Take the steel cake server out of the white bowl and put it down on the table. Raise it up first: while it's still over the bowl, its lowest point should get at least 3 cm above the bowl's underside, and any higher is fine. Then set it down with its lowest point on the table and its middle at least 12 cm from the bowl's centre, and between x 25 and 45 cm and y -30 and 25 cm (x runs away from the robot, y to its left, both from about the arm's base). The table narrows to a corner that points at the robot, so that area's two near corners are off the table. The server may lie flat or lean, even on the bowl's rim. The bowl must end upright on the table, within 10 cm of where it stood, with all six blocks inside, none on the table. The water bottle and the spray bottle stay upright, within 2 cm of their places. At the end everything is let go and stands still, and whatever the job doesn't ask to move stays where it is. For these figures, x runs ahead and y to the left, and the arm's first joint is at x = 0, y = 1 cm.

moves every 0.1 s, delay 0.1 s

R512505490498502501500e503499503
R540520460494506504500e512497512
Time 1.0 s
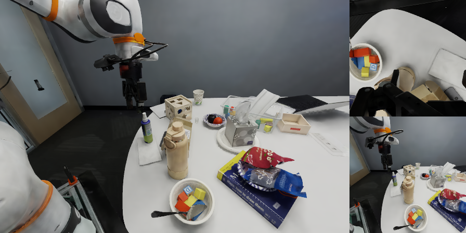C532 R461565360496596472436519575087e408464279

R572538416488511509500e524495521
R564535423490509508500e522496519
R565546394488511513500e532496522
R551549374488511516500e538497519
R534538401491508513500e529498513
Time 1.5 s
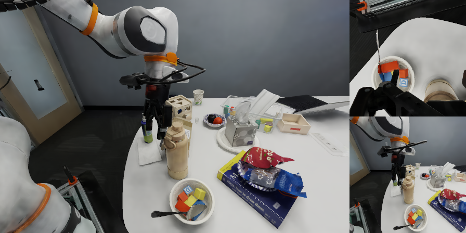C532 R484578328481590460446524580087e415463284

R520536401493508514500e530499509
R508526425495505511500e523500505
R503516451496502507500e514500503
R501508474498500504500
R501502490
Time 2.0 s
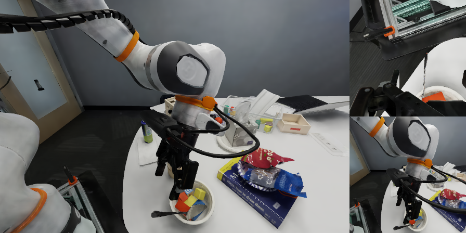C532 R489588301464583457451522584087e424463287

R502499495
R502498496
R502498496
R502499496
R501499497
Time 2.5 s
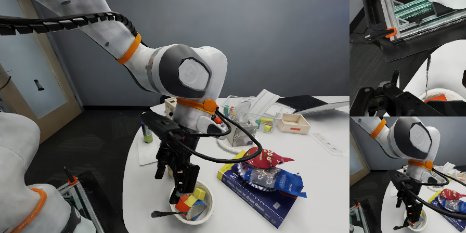C532 R489589300464583456449522583087e425463288

R501499498
hold
hold
hold
hold
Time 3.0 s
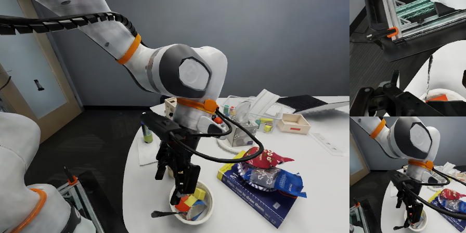C532 R490589300464582456449522583087e425463288

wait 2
R501512500
R502524501501500499500
R503538500
R503548500500499500500
R503544499
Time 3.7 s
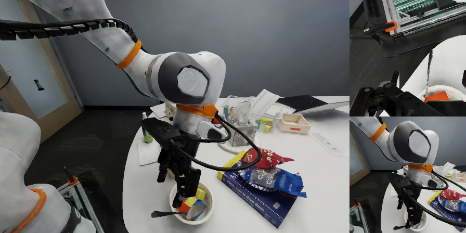C532 R491595300467584458448521583087e428463289

R501541498
R500538497498502501500
R497535495498503500500
R495533492497503500500
R495524493497503500460
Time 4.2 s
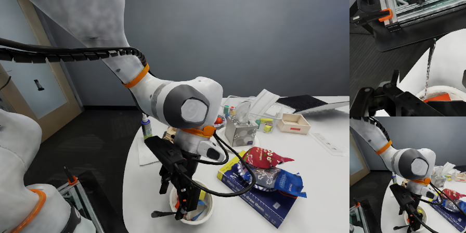C532 R491608299467584457446520582087e436465292

R496515495498503500460
R498509497498503499460
R499505498498503499460
R499504497498503499460
R499504497498503499460
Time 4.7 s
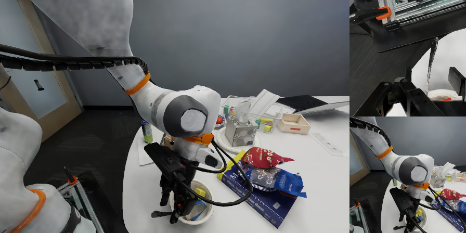C532 R490611299467584457446521582046e439465293

R499504498498503500460
R499504499499502500463
R500503501499501500473
R500502501499500500482
R501500502500500500492
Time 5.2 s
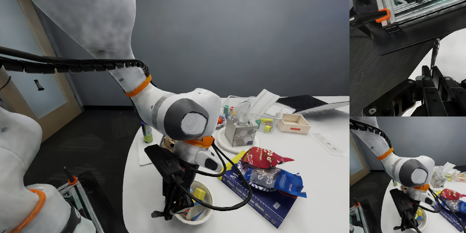C532 R490612298466584457449522583002e440466294

R501499502
R501499502
R501499502
R501499502
R501499501
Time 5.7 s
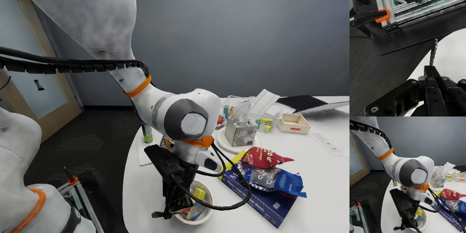C532 R490612298466584457448522583002e440465294

R501499501
hold
R501490501
R501481501
R499466500
R497451499
R495440499
R493434500
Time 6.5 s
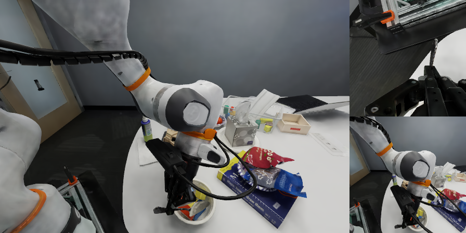C532 R492603298467583455449524583002e435464292

R491450500
R489468500502499502498
R488485500502499503498
R488494500501499504498
R488497500501500504498
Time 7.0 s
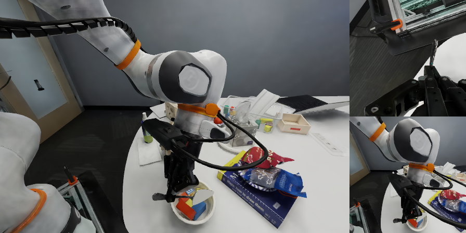C532 R493591298469584456449525583002e426463288

R488497500501500504498
R490497500501500503498
R493498500
R496498499
R498498499
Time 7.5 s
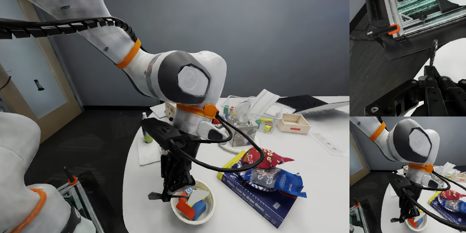C532 R490591298466583456448522583002e425463287

R500498499
hold
hold
hold
hold
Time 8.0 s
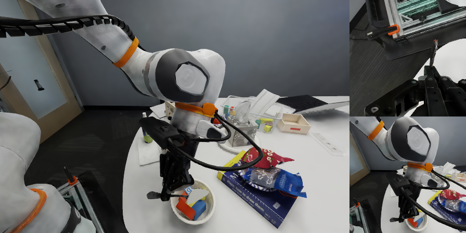C532 R490590298466584457449522583002e424463287

hold
hold
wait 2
R490503509498502498498
R480505519496505496498
R471507527494508494498
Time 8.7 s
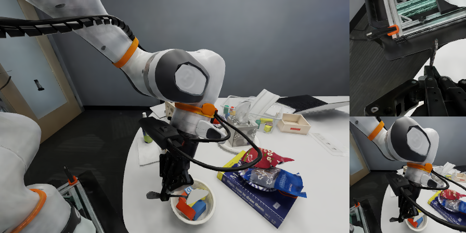C532 R488591300466583457450523583002e423463287

R466507532493509492498
R464507534492510490498
R473505525494508491498
R474505524494508491498
R473505525494509491498
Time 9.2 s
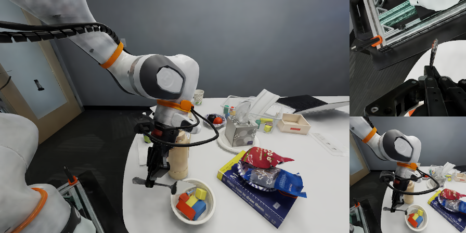C532 R476594310468582453459533585002e421463289

R469507530493510490498
R474506525494508491498
R473506526494508491498
R472506528494509491498
R468507532493510490498
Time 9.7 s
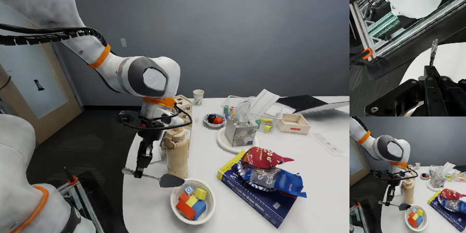C532 R465595319470581450471542586002e418463290

R474507526494508492498
R473508527493509492498
R472510529493510492498
R468511533492511492498
R475509529494509494498
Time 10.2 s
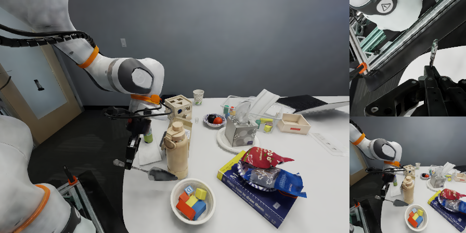C532 R454597328472580447484550585002e418463293

R478514533494509493498
R479519536493511492498
R477525540492512491498
R482522534493509494498
R488530533493509494498
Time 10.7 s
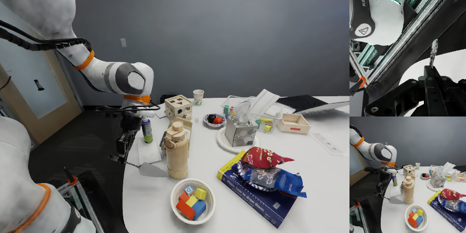C532 R445602337474579444497558582002e424464299

R495537532493511493498
R499540529493510493498
R506546525493509493498
R511550522493507493498
R514549520494507493498
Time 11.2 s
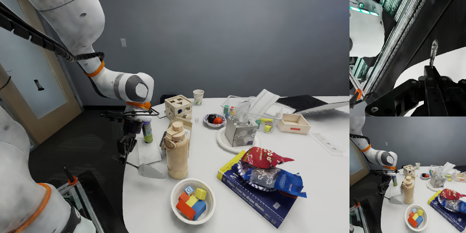C532 R444613345473577442510562578002e437469311

R515548517494506494498
R515544516494505494498
R514540514495504494498
R512534512495503494498
R509530510496502495498
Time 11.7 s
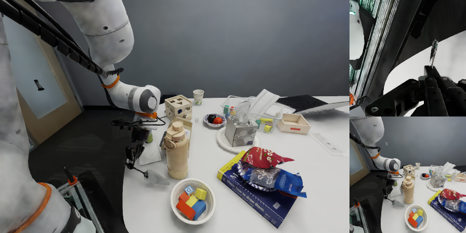C532 R448625348471575440518566573002e449476321

R508526508497501495498
R507524507498501495498
R507520505498500495498
R506519504498500495498
R505519503498500495498
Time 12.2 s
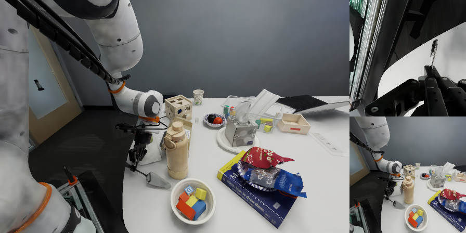C532 R448630350471574440520566572002e453481325

R505520503498500495498
R505521502498499496498
R505519502499499496498
R505516502499499496498
R505513502499499496498
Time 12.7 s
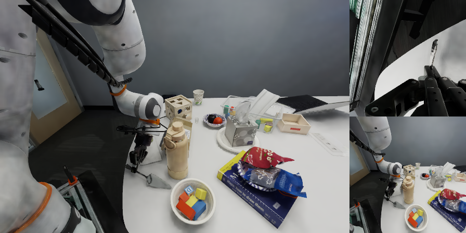C532 R448633350471574440520567572002e455482327

R505512502499499495498
R505511502499499496498
R505511502499499496498
R504510501499499497498
R502508501
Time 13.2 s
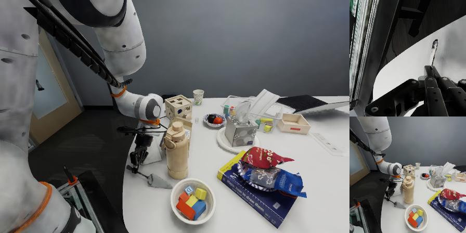C532 R449635350473575439521566572002e455483328

R501505501
R501502501
hold
hold
hold
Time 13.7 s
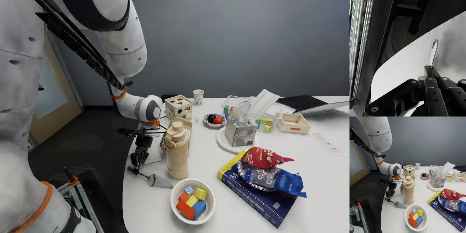C532 R450636351474575439522566571002e455484329

hold
R500498499500500500518
R500498500500500500518
R500498500500500500516
R500497500500500500507
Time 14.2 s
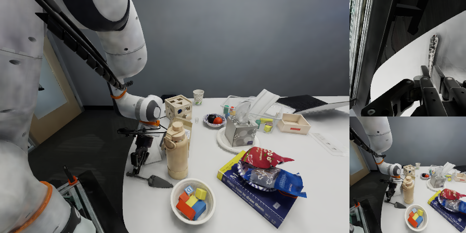C532 R450636351474575439522566572020e455484329

R502490504
R503483508
R501468505
R497453500
R493444495
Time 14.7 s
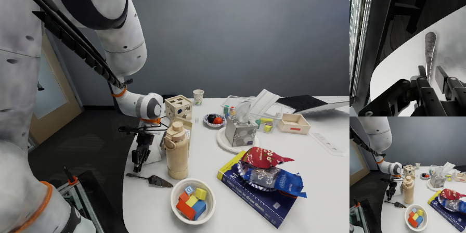C532 R451632353475575439523566572020e453482327

R489440492
R489447489500501502540
R489456487500501502540
R490471487500501503540
R490482488499501503540
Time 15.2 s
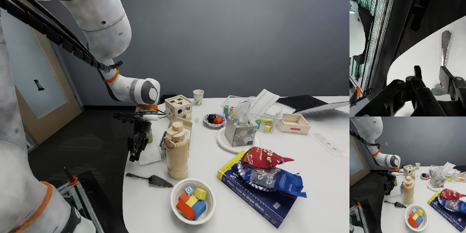C532 R451617353477576439523565572040e445475320

R491489489499501504540
R491492491499502504537
R491493493499502504529
R492492494500502504520
R494493495500501503511
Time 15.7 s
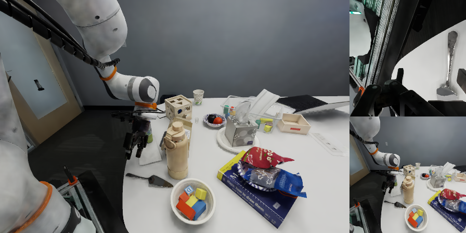C532 R449615352475575438523566571085e444473318

R496494496
R498496498
R499498499
hold
hold
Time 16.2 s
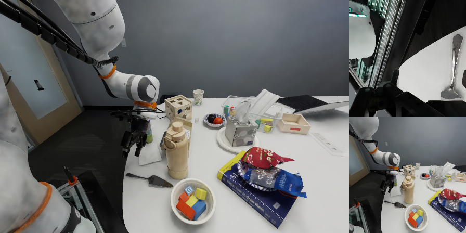C532 R448614350474574439522567571087e443472317

hold
hold
hold
hold
hold
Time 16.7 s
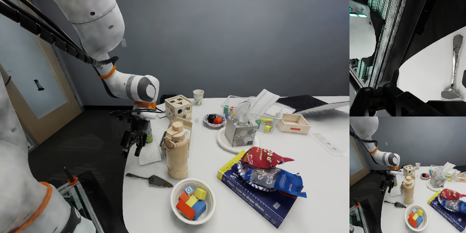C532 R448614350474574439522567571087e443472317

hold
hold
hold
hold
hold
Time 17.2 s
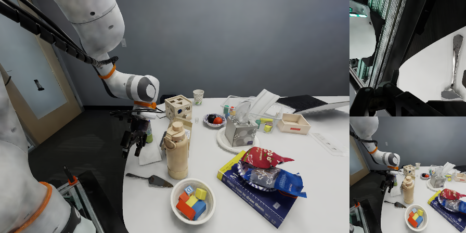C532 R448614350474574439522567571087e443472317

hold
hold
hold
hold
hold
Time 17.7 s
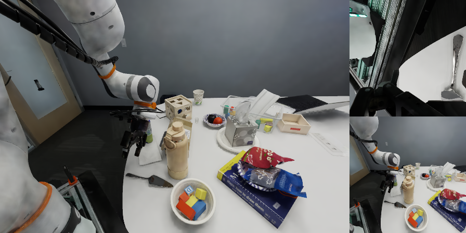C532 R448614350474574439522567571087e443472317

done
